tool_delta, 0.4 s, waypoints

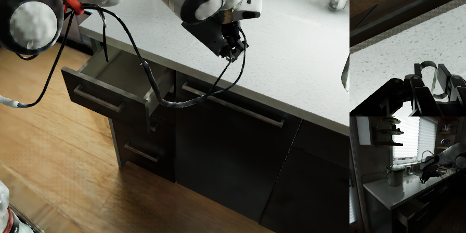R 160 725 812, 19 97 14, -59 0 81, 24. Camera 783, 0 78 63, 100 0 0

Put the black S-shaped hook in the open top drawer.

R624625459494504471476
